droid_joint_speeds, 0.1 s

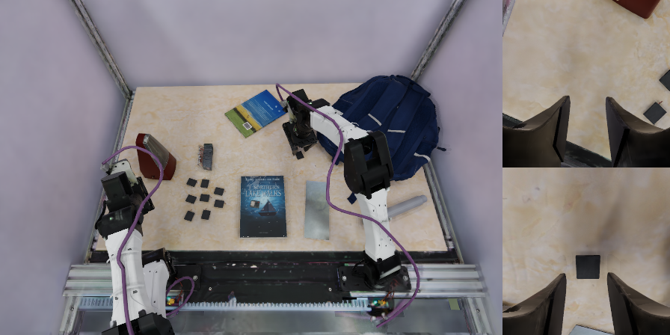R joints 23 131 108 -51 2 4, 440 -117 33, 26 9 -96, 33 -94 0, 39. L joints 20 39 35 -42 -3 -3, 193 386 129, 62 29 -73, 42 -91 0, 36. Camera -156 21 970, 49 3 -87, 1 -100 -3

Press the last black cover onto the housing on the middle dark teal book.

[0.01, 0.08, -0.06, 0.05, 0.01, 0.05, 0.56, 0.00, 0.00, 0.00, 0.00, 0.00, 0.00, 0.59]
